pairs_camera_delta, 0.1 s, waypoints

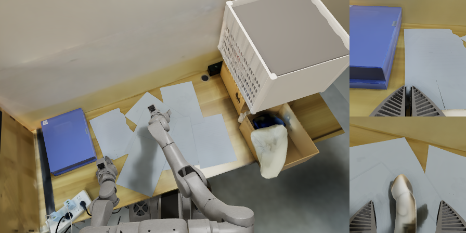R -83 0 1543, -2 -13 99, 87 -49 -4, 119. L -384 234 1458, -29 -35 89, 92 -35 16, 8. Camera 1428, -2 -43 -90

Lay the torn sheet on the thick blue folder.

R: position x=+0 y=+0 z=-22 rotation rx=-0.1 ry=+0.0 rz=-0.1 grip=+1 | L: position x=+10 y=-9 z=-18 rotation rx=+0.0 ry=+0.4 rz=+0.0 grip=-6
